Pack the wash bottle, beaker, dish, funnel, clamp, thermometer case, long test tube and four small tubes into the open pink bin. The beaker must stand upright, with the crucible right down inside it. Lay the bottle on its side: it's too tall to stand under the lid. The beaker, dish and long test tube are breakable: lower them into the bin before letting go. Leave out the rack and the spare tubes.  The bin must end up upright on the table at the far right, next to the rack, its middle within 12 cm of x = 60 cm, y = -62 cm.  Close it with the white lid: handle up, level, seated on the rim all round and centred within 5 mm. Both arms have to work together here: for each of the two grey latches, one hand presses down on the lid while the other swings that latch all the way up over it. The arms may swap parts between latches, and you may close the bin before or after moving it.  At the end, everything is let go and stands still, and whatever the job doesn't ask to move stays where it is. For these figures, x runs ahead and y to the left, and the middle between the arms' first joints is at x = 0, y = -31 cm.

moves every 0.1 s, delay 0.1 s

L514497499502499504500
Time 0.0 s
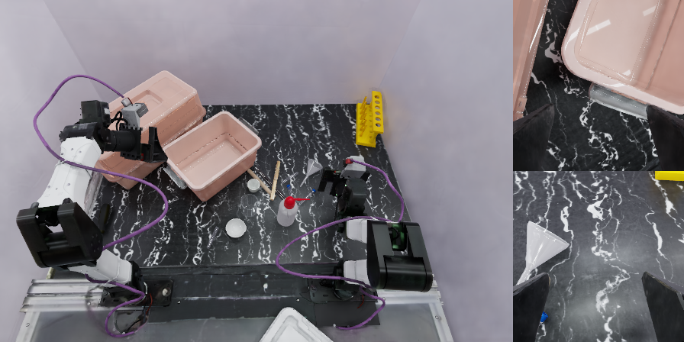C557 R573707381508525596600502491091 L424682380550570551586464464091

L529495498504498509500
L530493498505498509500
L532485501509497511500
L528480505512494512500
L531482506512493513500
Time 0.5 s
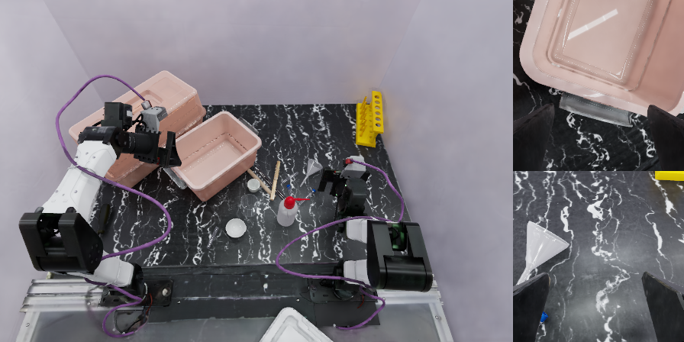C557 R573707381508525596600502491091 L435683377545574550588473462091

L538483505512493513500
L536483506512492513500
L534482508512490512500
L534481511511490509500
L536479515511490507500
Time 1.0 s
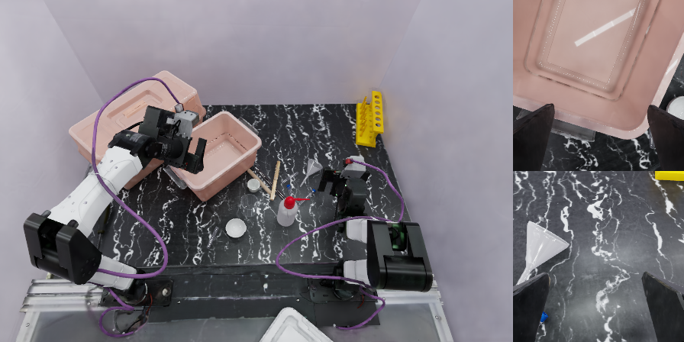C557 R573707381508525596600502491091 L452682374532578554591491460091

L536481517510490505500
L538486514508490503460
L539489512506490500460
L534489511505491499460
L536491511504491497486
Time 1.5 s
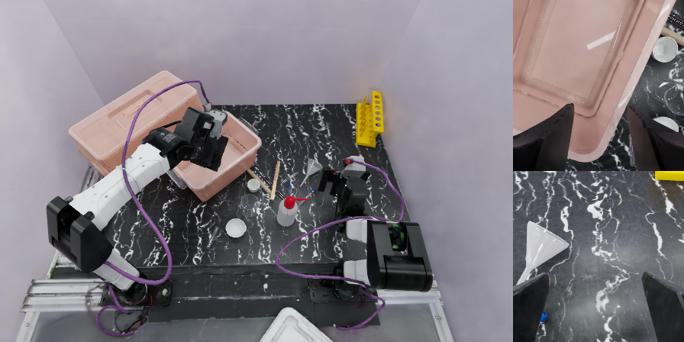C557 R573707381508525596600502491091 L469681376524577559593500463051

L537492510503492496491
L536492509503492495500
L539493508502493494500
L540493508502493494500
L537491508503493494500
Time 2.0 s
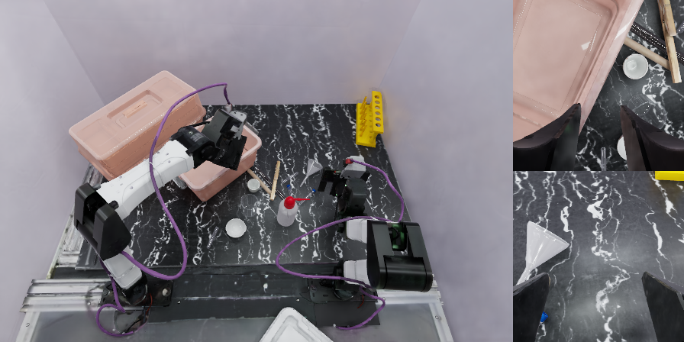C557 R573707381508525596600502491091 L484683377523578558594497467040

L540494508503493494500
L540496507502493495500
L537495508502493495500
L538500510503493495500
L536505510504493496500
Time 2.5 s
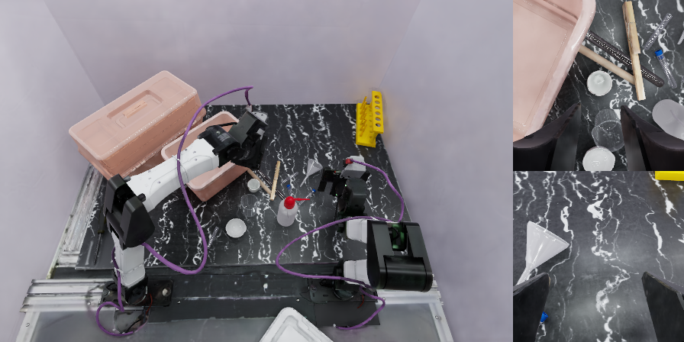C557 R573707381508525596600502491091 L499686378524578558595492470040

L533504511505493497500
L533509514507493497500
L532512517509492497500
L528509519510492497500
L530511523512492497500
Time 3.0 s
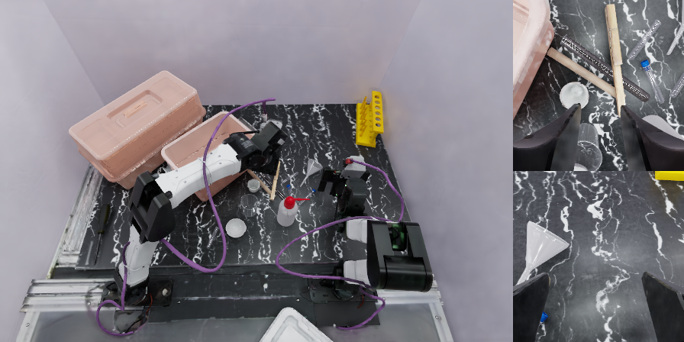C557 R573707381508525596600502491091 L510695379520578559596494474040

L531512525514493497500
L529509524514493496500
L527512525513493496500
L525511526513493496500
L522504526513494495500
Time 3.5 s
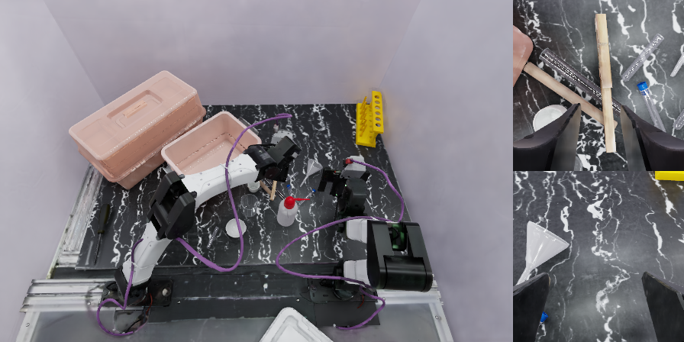C557 R573707381508526596600502491091 L518708383515575564598500478040

L517502524511495495500
L513499522510496494500
L511497521509497494500
L509496519508497495500
L506500517507497497500
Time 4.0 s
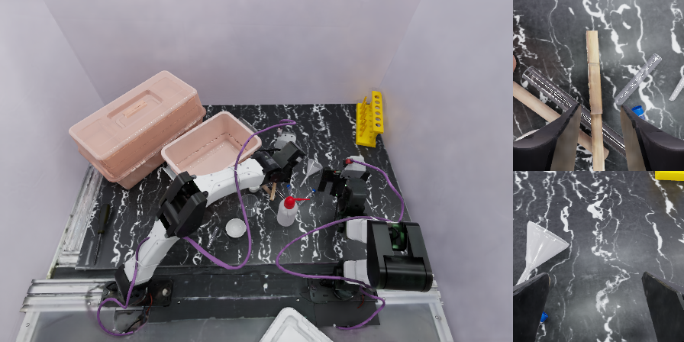C557 R573707381508526596600502491091 L522714387515572568598499480040

L503503515505497498500
L502504516505497498500
L501502516505497498500
L501502517505497498500
L500503517505497498500
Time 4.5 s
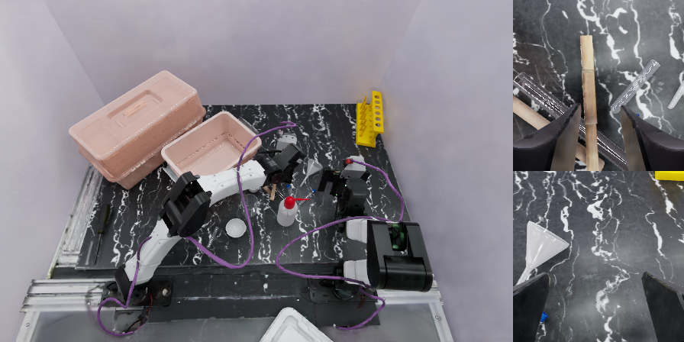C557 R573707381508526596600502491091 L523717388515571569598498480040

L499502516505497499500
L499499514505498499500
L499496513505498499500
L499496512505498499500
L498496512504498499500
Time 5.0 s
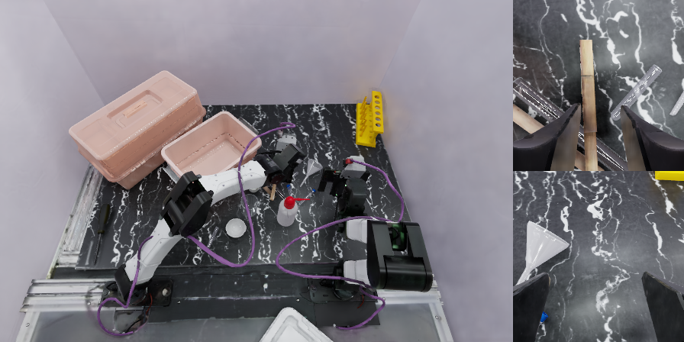C557 R573707381508526596600502491091 L524719390516570569598497480040

L498497511504498499500
L498497510504498499500
L498498507503498500500
L499499504
hold
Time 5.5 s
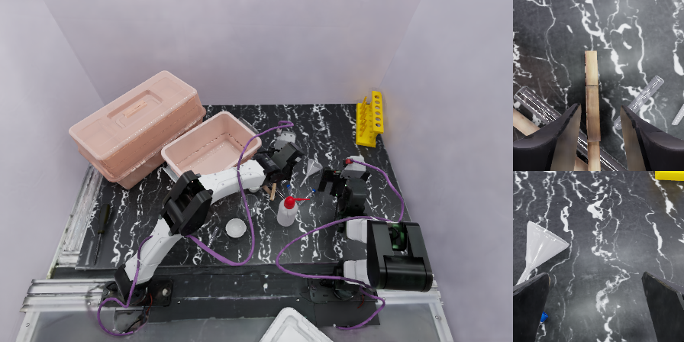C557 R573707381508526596600502491091 L523718392515568572598497482040

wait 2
L501498500
L501497500
L501497500
L501497500
L501497500
L501497500
L501497500
L501497500
L501497500
L501498500
L501498500
hold
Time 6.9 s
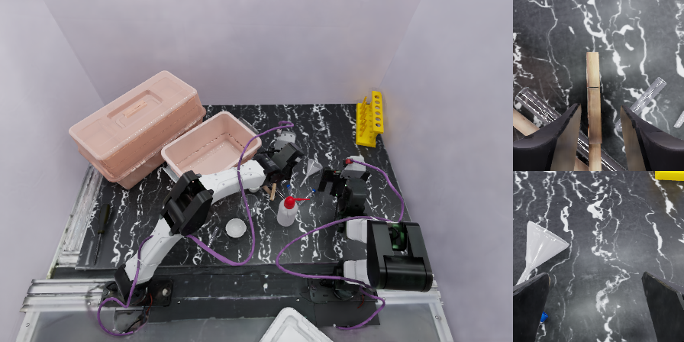C557 R573707381508526596600502491091 L523718393514567572598498482040

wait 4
L498508500500499500500
L495516500499497500500
L495521500499497501500
L495526500499497501500
L494530500499497501500
L493532499499497502500
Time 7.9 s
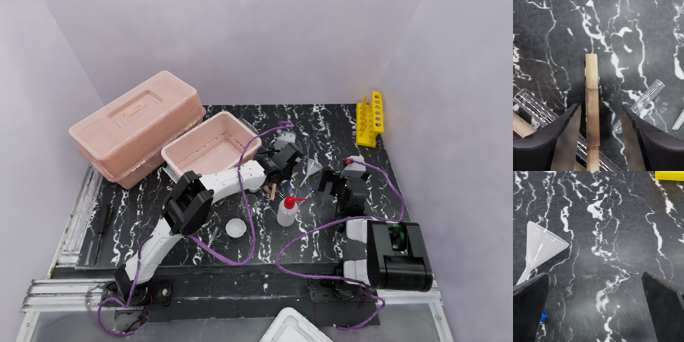C557 R573707381508526596600502491091 L524719393515567573598497483040

L493531499499497502500
L494529500499497502500
L494525500499498502460
L494522499499498502460
L494518499499498502476
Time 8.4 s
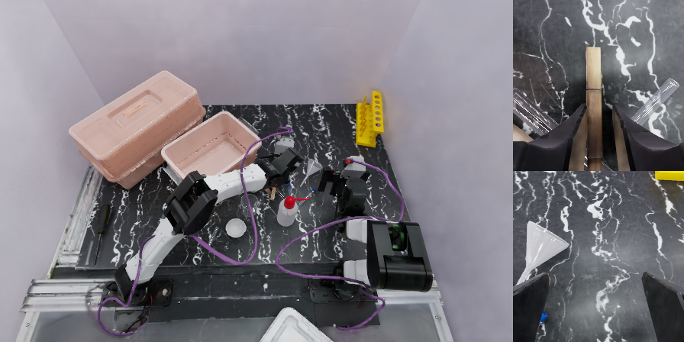C557 R573707381508526596600502491091 L523725393513568572599498484018

L494517499499498502490
L494516499499498502490
L494516498499498502490
R500491500 L494503499499498501490
R499481499 L495489498500499501490
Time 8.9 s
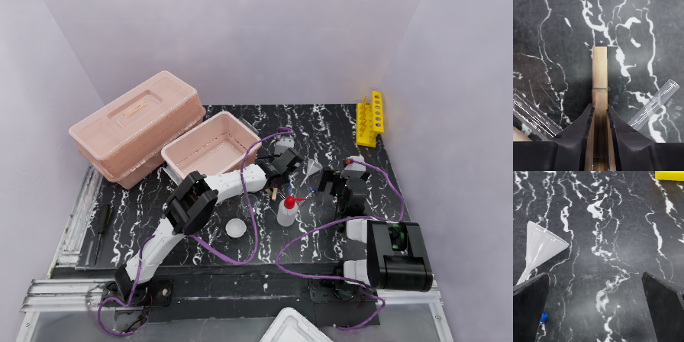C557 R573708381508526596600502491091 L523725393513567573599498484012

R489463498 L494472497500500500490
R481446500 L493455497501502500490
R468439499501498499500 L486434495503507499490
R461446494497498499500 L481413495505512497490
R475473491493501499500 L486419497506511495490
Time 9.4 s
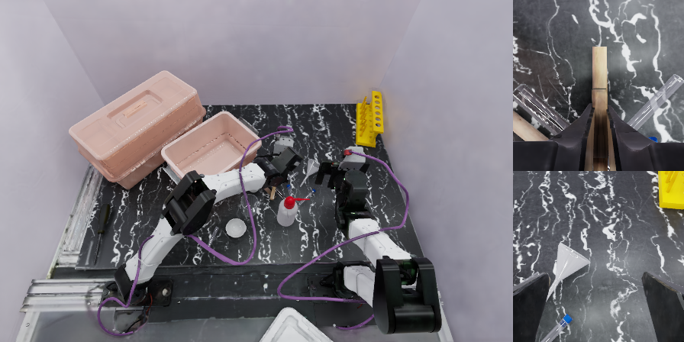C557 R566690380504521598600502496091 L521721392513568572598500483012

R480489489490500499500 L487425496506512495490
R483498488489499498500 L488441493505514497490
R474491487490495499500 L486454489503517499490
R476483491495495500500 L489461491503514499490
R478484492496494500491 L490449494505515496490
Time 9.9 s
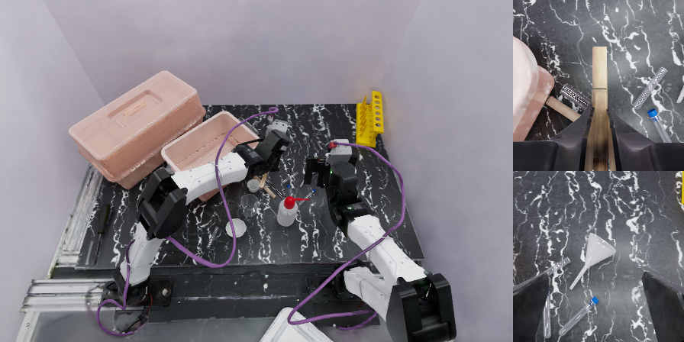C557 R555686377497531595600499503091 L514701391522564573596499472012

R478490491494493500491 L489442494506516495490
R472493489492490500494 L486438492506518495490
R477491492495491501500 L490446494506515495490
R474493492494489501500 L482455496505517495490
R471497490492487500500 L474468497503520497490
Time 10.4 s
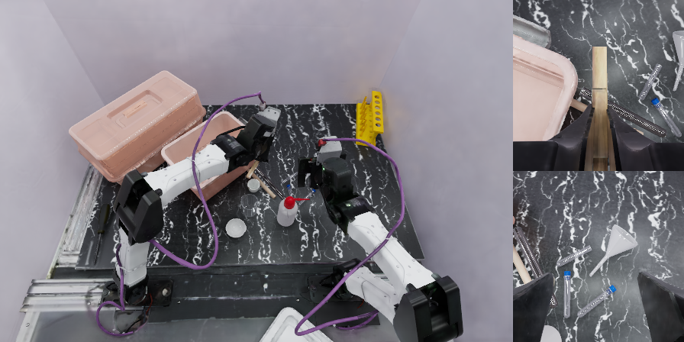C557 R547684373489538592599498513083 L508686392534560573591498459012

R467495490492486500500 L471476498501521498490
R463496490491484499500 L469480504502521498490
R463498488490483498500 L472485504502522497490
R466499489491484498500 L478491500501521498490
R465499487491483497500 L479498502502520497490
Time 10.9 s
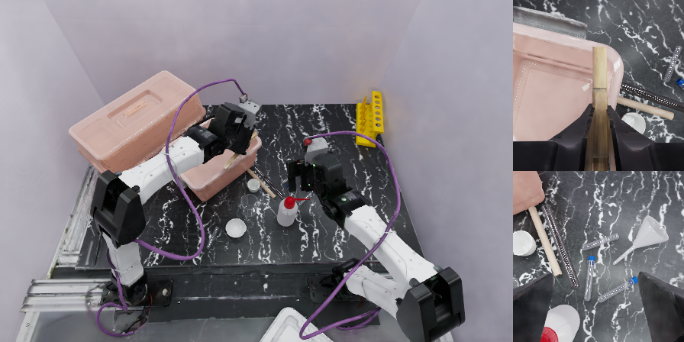C557 R536685370475549584596500529083 L492685396543563565585498447012

R464499486491483497500 L481502504503519497490
R466498488492484496500 L484503502503517497490
R464498487491484496500 L487505505504515496490
R464499486490484495500 L490507508506514495490
R467498487491485495500 L494509506506512495490
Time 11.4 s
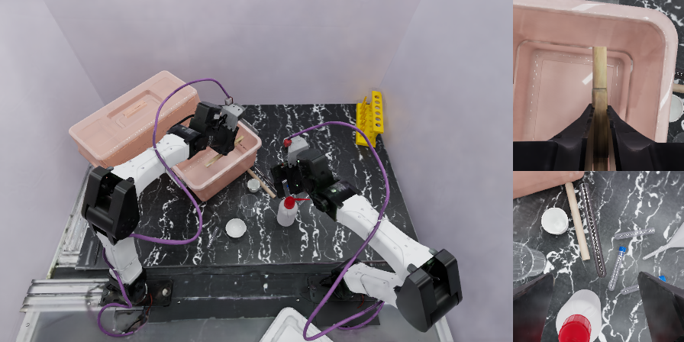C557 R524687366463559571589500546083 L481693399549566558578497437012

R466499486490485494500 L493515508506511495490
R466500485489485493500 L495519511506509495490
R467500486490486493500 L497519511506509495490
R466502484489486492500 L496526512505508496490
R467503483489486491500 L495528513505508496490
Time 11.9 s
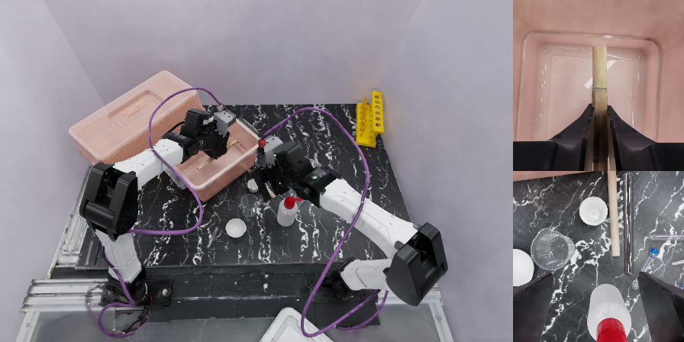C557 R512688362457571556580500560083 L474704403552564557575498434012

R470501484490487491500 L496523512506508496490
R469505485490487491500 L497524511506507496490
R473508485491488491500 L499521509506507495490
R477508488492490493500 L503515508506507495490
R484512491495493495500 L505512505505507495490
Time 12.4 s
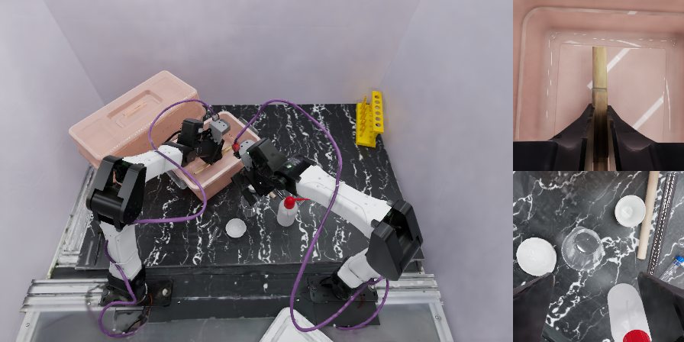C557 R500691358459581541571500571083 L468717407553563557574498433012

R490512495497495497500 L507508503505507496490
R492511499499497499500 L509506501504507496490
R492510499499497500500 L509503500503506496490
R491511500500497500500 L508500499503506496490
R492512499500497500500 L507497498502506497490
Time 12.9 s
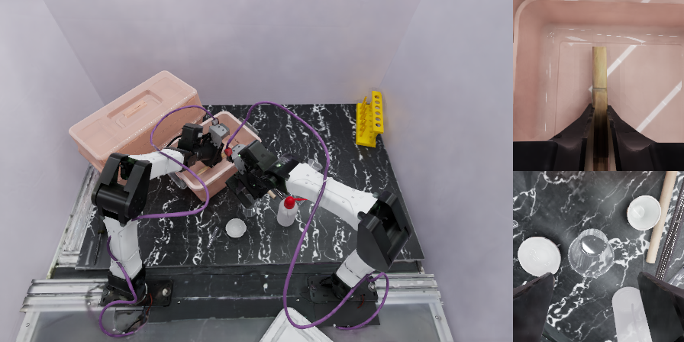C557 R497695358460584537569500573083 L468723408554562557573499432012

R493513499 L507496497502506497490
R493513498 L507496497502505497490
R493512498 L507496497502505497490
R493512499 L506496497502505497490
R493509498 L504496498501504498490
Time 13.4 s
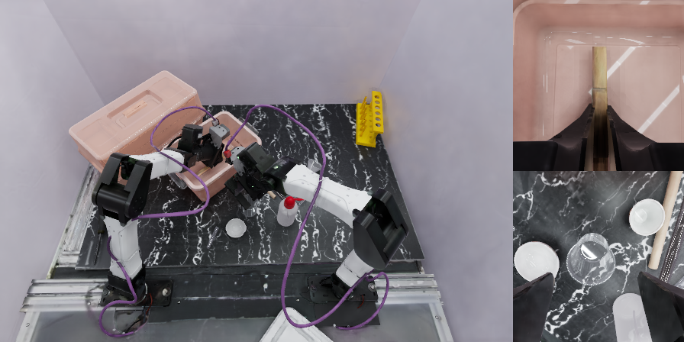C557 R496699358460584537569500573083 L469723408556560557572499430012

R494507497 L503496499
R495504497 L501497500
R495504496 L500498501
R496504496 L500498501
R496504496 L499498501
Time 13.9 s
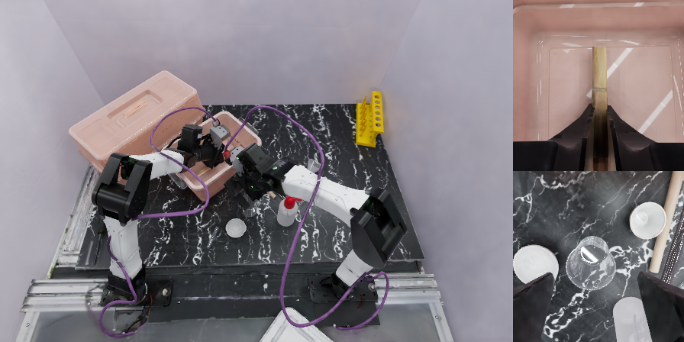C557 R496700359460584537568500573083 L470723408559559555569498428012

R497504496 L499498501
R498503497 L499498501
R499502499 L499498501
L500498501
L500498501
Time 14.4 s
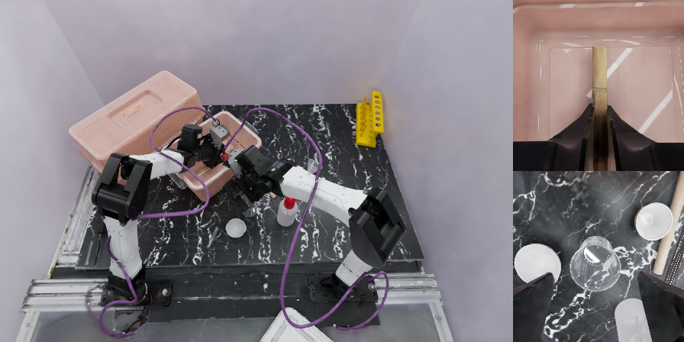C557 R495701358460584536567500574083 L470723408559559555570498428012

L500498501
L500498501
L500498501
L500498501
hold
hold
L500498501
L500498501
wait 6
R500509499 L501498500
R500518498499500499500
R501523498
R500524498
R499520499
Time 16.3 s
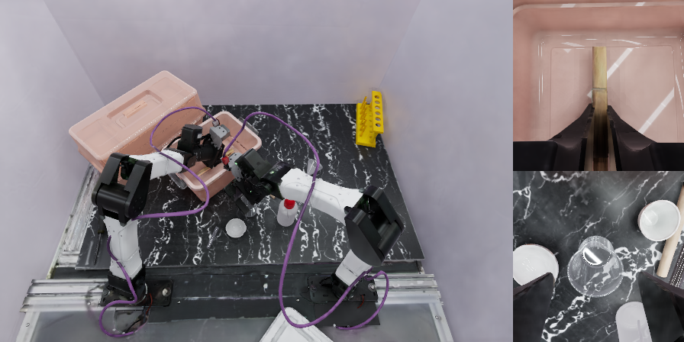C557 R495706357461585535567500575083 L470722408558559556570498428012

R498517500
R497515500
R497514500
R498509500500500501464
R498505500500500501464
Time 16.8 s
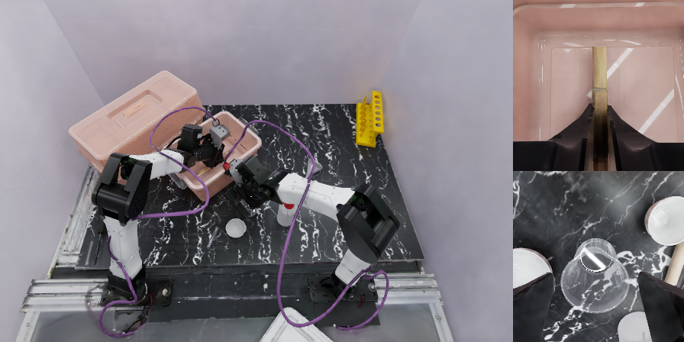C557 R496713357461585535567500575078 L470722408558559555570498428012

R498501500500500500475
R499501500500500500492
R499501500500500500492
R499501500500500500492
hold
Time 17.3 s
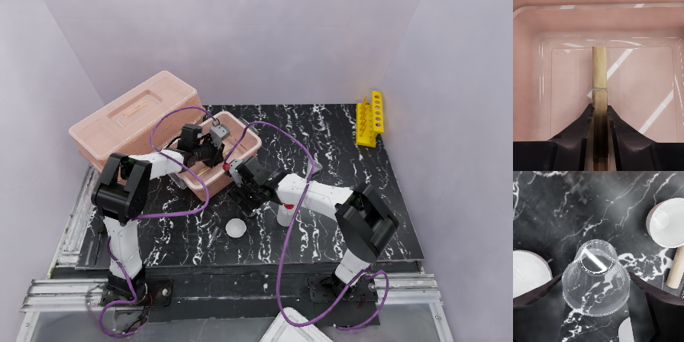C557 R495713357460585535566500575055 L470722408558559556570498428012

hold
L500500500500500500514
L500500500500500500513
L500500500500500500511
hold
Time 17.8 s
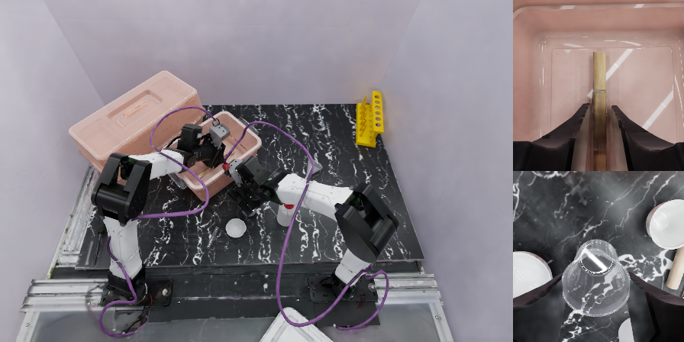C557 R495713357460585535566500575056 L470722408558559556570498428023

hold
hold
R500488499 L499487498500499500500
R500474500501500500490 L499473495500498499500
R500457504 L499455484501493498500
R498440511502501502490 L498443474502489497500
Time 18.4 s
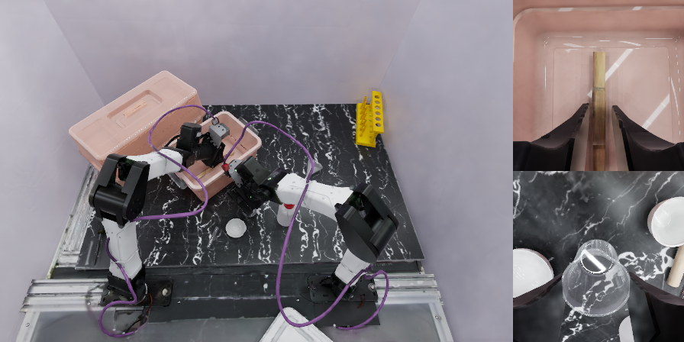C557 R495712357461586534566500575056 L469718407558559557571499429024

R498426521503501504490 L498441462502485496500
R502422526503502504490 L496451452499483496500
R508426528502501502490 L493463449496481497500
R512433528501502500490 L490470451495479498500
R512445523 L489473453494478498500
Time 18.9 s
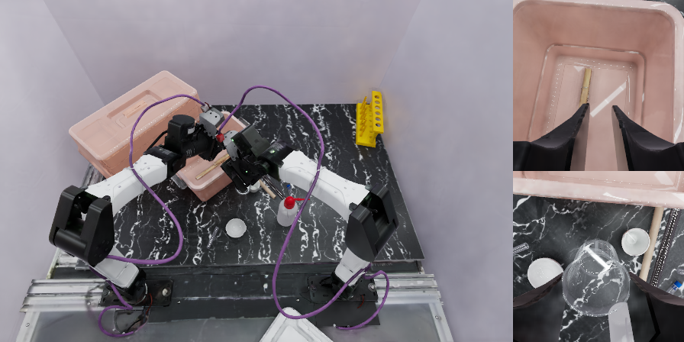C557 R491685366456581539567501574056 L471685394553546571580500440024

R511450520498500498490 L487473454495477499500
R508459519499500500490 L486480461494479500500
R505467521501500502490 L490486465494482501500
R501474523502501503490 L496487469495486502500
R502480516 L493495483495486502500
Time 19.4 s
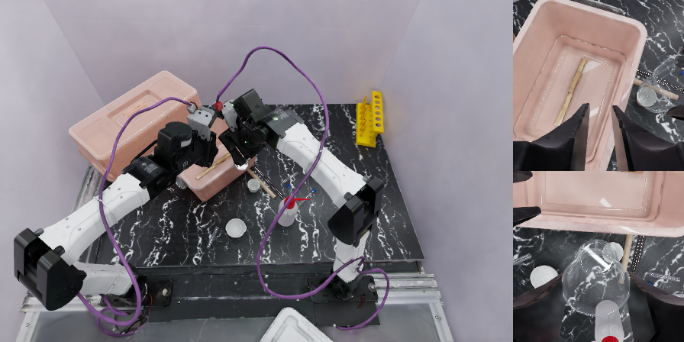C557 R490669376456580540568501573055 L470667377540542581590496457024

R496482523505501504490 L492499481493483504500
R491484529508501506490 L493503477491479505500
R490484531509501507490 L495506476490481505500
R486490539511502508490 L495518478487479506540
R484493543512503509490 L492534482484477508540
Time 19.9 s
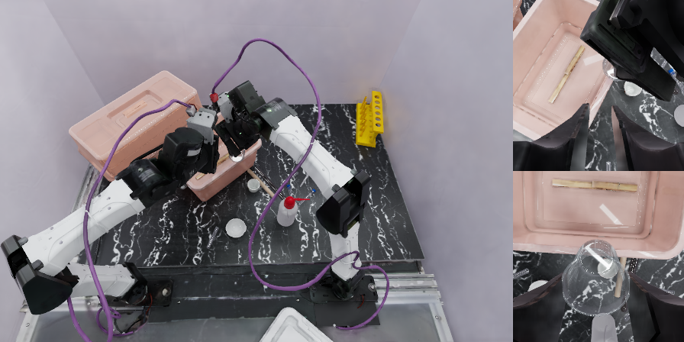C557 R486669383454578542568500573055 L472659366529546584595494470029

R486491539512503509490 L494540487484479509540
R489500538509504506490 L497549486482481509530
R493508535506506504490 L496552486481480509525
R496509531505506503490 L497545488484482508512
R499515528502507501490 L500547485483483507500
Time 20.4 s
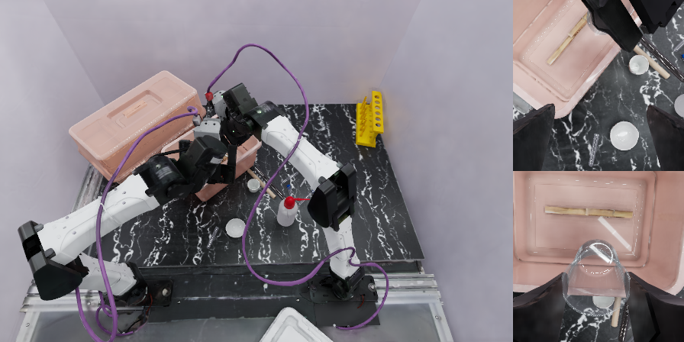C557 R479677393452575546569500572055 L473668360511561578599494490090

R502517526501508500490 L500549483482483507500
R505512524501508500490 L499545485484484506500
R505516524500509499490 L501548482483485506500
R506517525500509499490 L503550479483485505500
R505511524501509500490 L504546479484487504500
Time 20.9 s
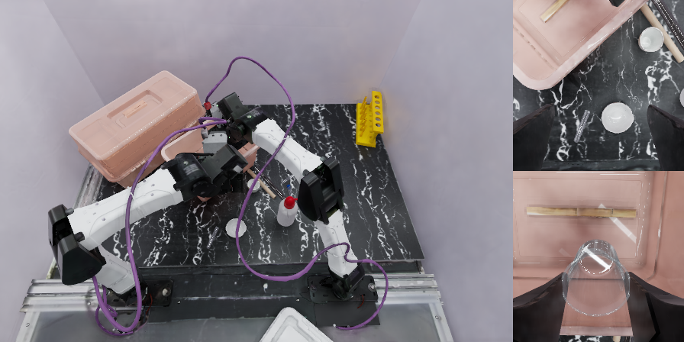C557 R478692397458580542572501570055 L475680354498575566600496507091

R506515523499509499490 L507548476484489503500
R506517523499509499490 L508549474484490502500
R506513523499508499490 L507547475485491502500
R509513518500508499490 L507553472484492503500
R510509515501507499490 L505558469484492505500
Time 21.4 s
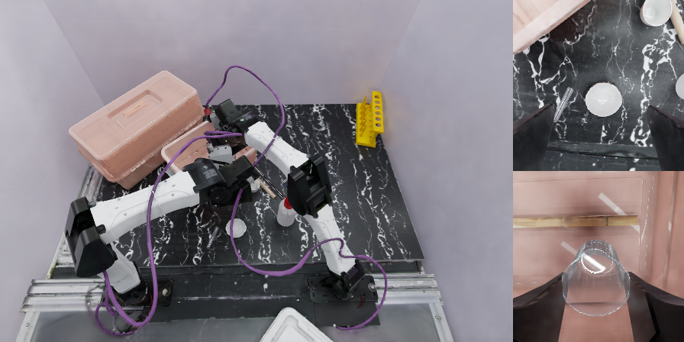C557 R476705402464584540575502566055 L481690347496584555598493519091

R510503513502506500490 L503557470485494505500
R509504512502505501490 L503554475487495505500
R509508511502505500490 L503549482490495504500
R510510511502505500490 L503544487492496504500
R509507511502504501490 L502542488493497504500
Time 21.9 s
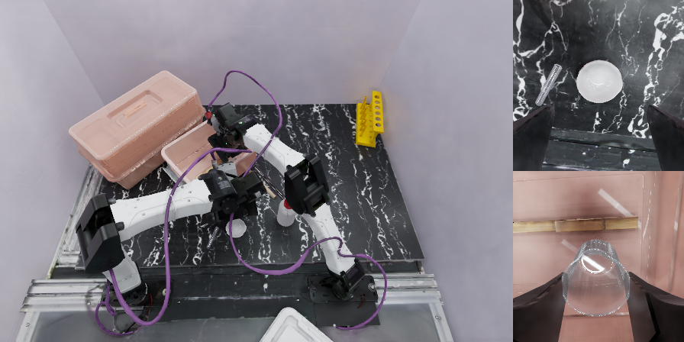C557 R477710402465585539577502564055 L485702339495590544597494525091

R508502512503504501490 L498535490494498505500
R508496512503504501490 L497533493495498506500
R509496511503504501490 L496532495496499506500
R510496510502504500490 L494533495496499507500
R510496510502504500490 L493534495496499508500
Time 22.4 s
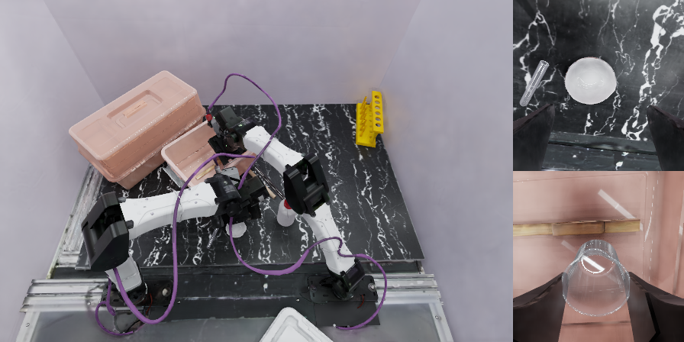C557 R476712403465585540577502564055 L487707338496591542596492527091

R510496509502504500490 L493533495496499508500
R510496508502504500490 L493534495496500508500
R507496505501503500490 L492532495496500508500
R505496502 L491529494496500508500
R504497500 L490526494496500508500
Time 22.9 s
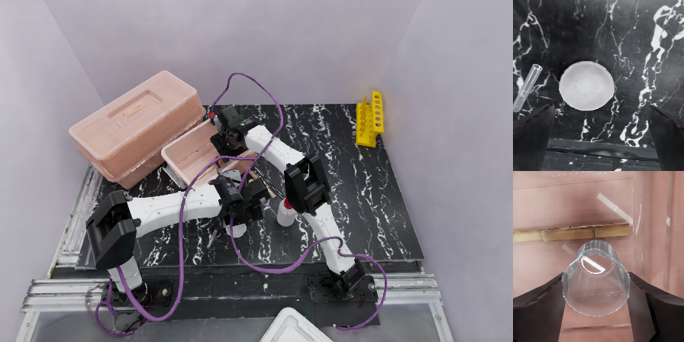C557 R478712405465584542579501562055 L489710339496591541596492527091

R503497499 L489525493496500508500
R502497498 L488524493496500508500
R501497498 L488524493496500508500
R501497497 L489521494496500507500
R501497498 L493513496498500505500
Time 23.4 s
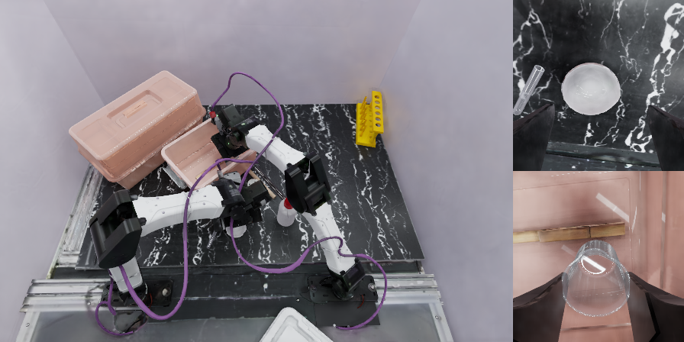C557 R478712406466584543579501561055 L487714338493592539596496527091

R501497498 L497504498
R501497498
R501497498
R501497498
R500497498
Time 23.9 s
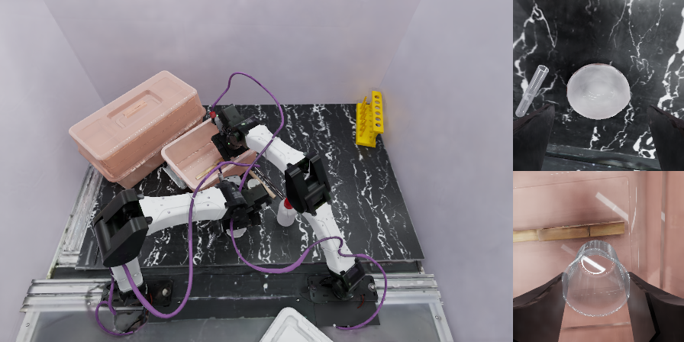C557 R479712406467584542579501561055 L486717337490592538596499527091

R499497499
R499497500
R498497500
R498497500
R498497501
R498497501
R498497501
R498497501
R498498501
R498497501
R498498501
R498498501
R498498501
R498498501
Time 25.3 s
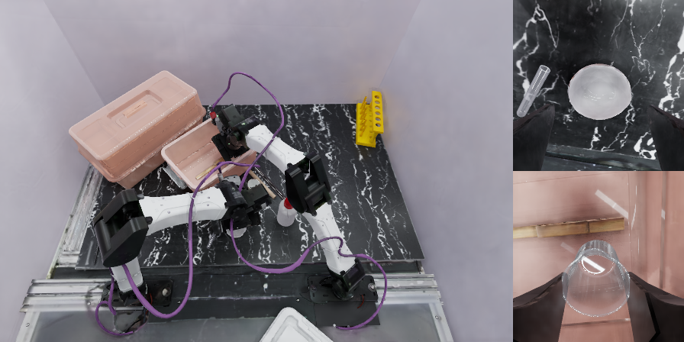C557 R479712405467585542579501561055 L486717337490592538596500527091

R498501501
R498504501
R498504501
R498507501
R498510502
R499512502
R499515502
R499515501
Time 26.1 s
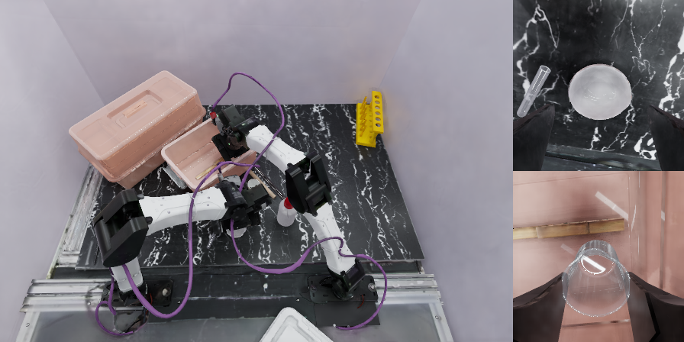C557 R479712405467584542579501561055 L486717337490592538596500527091

R498518501
R500500500
R500500500500500500490
hold
hold
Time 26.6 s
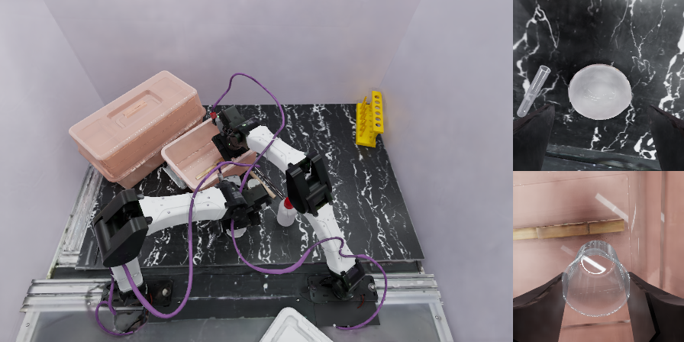C557 R479712405466584543579501561055 L486717337490592538596499527091

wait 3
R500501500500500500514 L500510500
R500501500500500500514 L500520500499500501500
R500489499500500500512 L500525500
R500477499 L504526502
R502463496501499501500 L506525503
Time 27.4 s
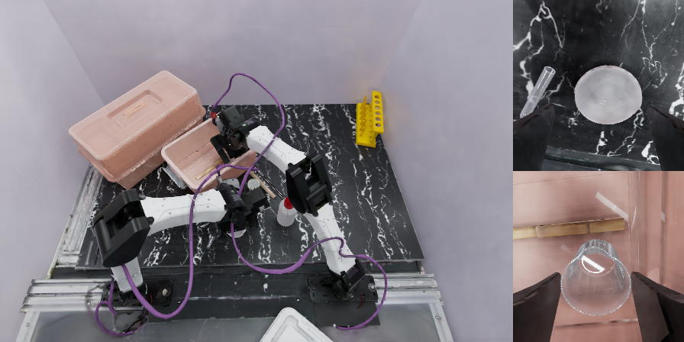C557 R480711405467584542579501561068 L484720336488592537596501527091

R503453493503498502500 L506523503
R506460490502498501500 L506519503
R507459486502497502500 L506514503
R508459484503496502500 L506511503
R508458481503495503500 L505510502
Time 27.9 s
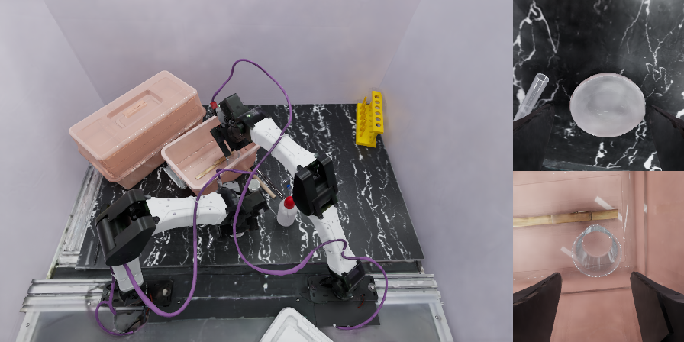C557 R481696402465582545579500562068 L484724336489592538596500527091

R507472485502495502500 L504511502
R508475484501495501500 L503509501500500501466
R508479483500495501500 L502505501500500500466
R511479479499495500500 L502501501500500500475
R509485483499496500500 L501499501500500500492
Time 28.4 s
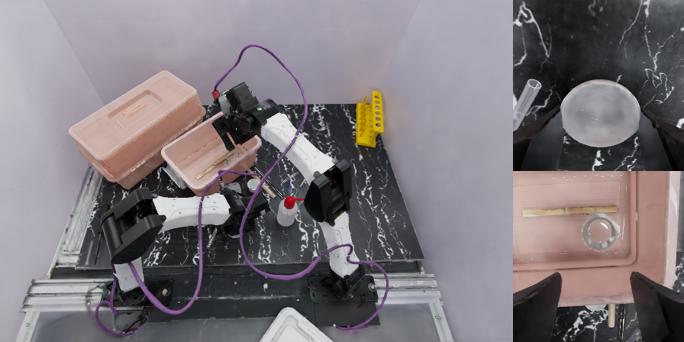C557 R484680397459578548576500565068 L485727337488592537596501528065

R518490483499497501500 L501499501500500500492
R527499481499497501500 L501499501500500500492
R524507486498498501500
R523512493499499502467
R519519499499500504467
